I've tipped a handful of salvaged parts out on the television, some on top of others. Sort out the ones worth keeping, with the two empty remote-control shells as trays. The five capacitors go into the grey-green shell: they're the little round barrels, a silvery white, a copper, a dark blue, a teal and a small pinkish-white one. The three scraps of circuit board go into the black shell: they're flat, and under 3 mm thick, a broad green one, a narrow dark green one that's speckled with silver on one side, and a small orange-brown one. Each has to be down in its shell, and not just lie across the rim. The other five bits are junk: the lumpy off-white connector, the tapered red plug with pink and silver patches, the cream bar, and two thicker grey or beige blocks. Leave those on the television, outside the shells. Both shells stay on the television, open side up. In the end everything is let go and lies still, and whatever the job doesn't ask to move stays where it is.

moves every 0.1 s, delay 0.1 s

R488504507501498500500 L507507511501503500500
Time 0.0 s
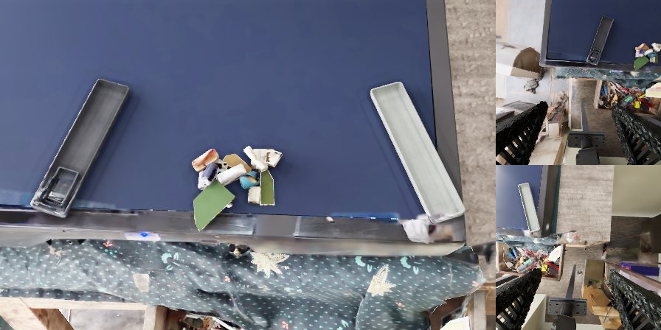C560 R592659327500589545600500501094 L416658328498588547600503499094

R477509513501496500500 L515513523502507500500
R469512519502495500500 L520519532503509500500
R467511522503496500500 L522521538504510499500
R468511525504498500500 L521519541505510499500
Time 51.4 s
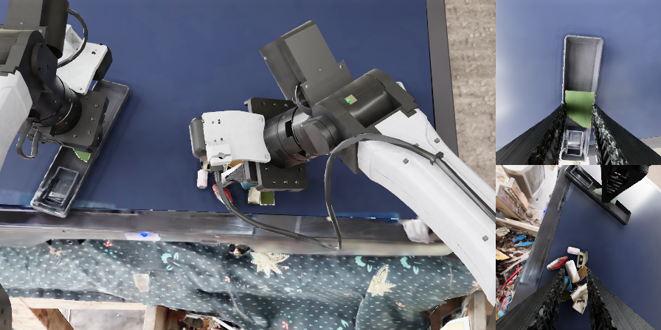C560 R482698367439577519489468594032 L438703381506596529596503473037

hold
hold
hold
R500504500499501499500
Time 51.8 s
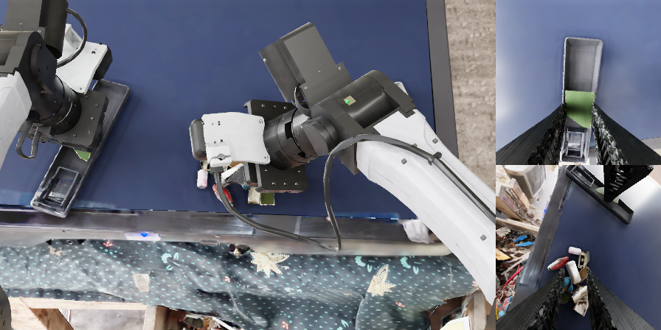C560 R482699367439577519489469594032 L438703382506595530596503472037

R500507500
R500510500498500498500
R500509500
R500509500
R500505500499500499500
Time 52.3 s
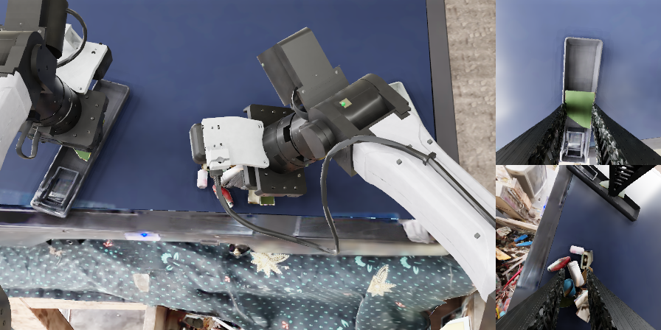C560 R482703367440578517489471595032 L438703382506595530596503472037

R500503500
R500505500499500499500
R500505500
R500504500
hold
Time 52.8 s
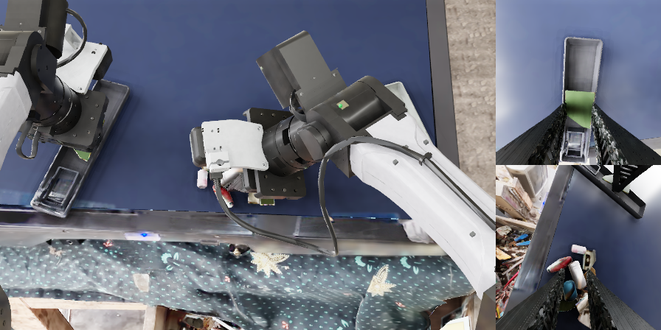C560 R482705367441579516489472595032 L438703382506595530596503472036

R500498500
R500498500
R500497500
R500497500
R500498500
R500497500
R501498500
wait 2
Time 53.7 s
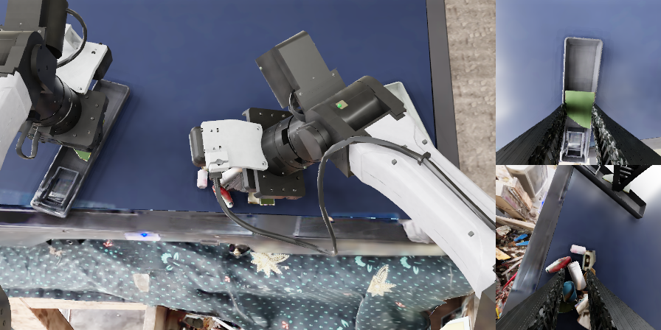C560 R482705367440579516489472595032 L438703382506595530596503472036

hold
R501500499500500499495 L500500500499500500514
R501499500500500499495 L500500500499500500508
R501499500500500500492
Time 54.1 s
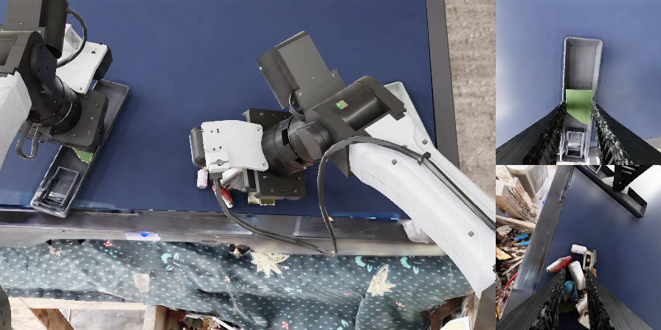C560 R482705367441579516489472595028 L438703382506595530596503472047

R500500500500500500492
R501502500500500499492
R501502500500500499492
R501502500500500500492
